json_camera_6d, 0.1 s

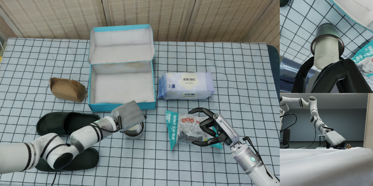R 174 113 652, -98 -7 -21, -1 -92 39, 89, tips -25 76 134, -36 150 141, -31 78 85, -43 79 67, -60 77 59. L -29 118 755, 16 57 81, 81 -54 22, 50, tips 12 88 126, 30 129 147, 30 81 88, 41 81 70, 55 84 57. Camera 870, -1 -38 -92
{"right": {"position": [0.174, 0.113, 0.652], "rotation": [0.219, -0.383, -0.897, -0.014, -0.921, 0.390], "gripper": 0.089, "thumb": [-0.025, 0.076, 0.134], "index": [-0.036, 0.150, 0.141], "middle": [-0.031, 0.078, 0.085], "ring": [-0.043, 0.079, 0.067], "little": [-0.060, 0.077, 0.059]}, "left": {"position": [-0.029, 0.118, 0.755], "rotation": [-0.560, -0.625, 0.544, 0.814, -0.538, 0.219], "gripper": 0.050, "thumb": [0.012, 0.088, 0.126], "index": [0.030, 0.129, 0.147], "middle": [0.030, 0.081, 0.088], "ring": [0.041, 0.081, 0.070], "little": [0.055, 0.084, 0.057]}}

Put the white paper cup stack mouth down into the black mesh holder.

{"right": {"position": [0.174, 0.113, 0.652], "rotation": [0.220, -0.383, -0.897, -0.012, -0.921, 0.390], "gripper": 0.096, "thumb": [-0.025, 0.077, 0.134], "index": [-0.036, 0.150, 0.141], "middle": [-0.031, 0.078, 0.085], "ring": [-0.043, 0.079, 0.067], "little": [-0.060, 0.077, 0.059]}, "left": {"position": [-0.031, 0.120, 0.762], "rotation": [-0.562, -0.625, 0.542, 0.812, -0.541, 0.219], "gripper": 0.044, "thumb": [0.012, 0.088, 0.126], "index": [0.030, 0.129, 0.147], "middle": [0.030, 0.081, 0.088], "ring": [0.041, 0.081, 0.070], "little": [0.055, 0.084, 0.057]}}
